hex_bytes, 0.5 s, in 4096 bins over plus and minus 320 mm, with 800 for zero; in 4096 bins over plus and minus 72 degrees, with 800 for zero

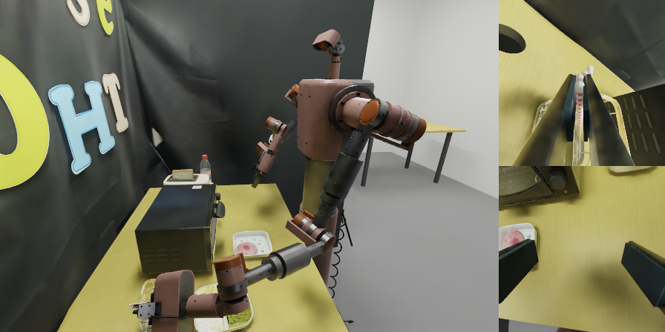R 22 478 1068, -47 86 -21, -5 21 98, 78. L -268 534 439, -84 44 33, -8 -70 71, 5. Camera 652, 0 34 94, 100 0 0

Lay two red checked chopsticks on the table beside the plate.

80080080080080080000B98D9116FE800800800FFF
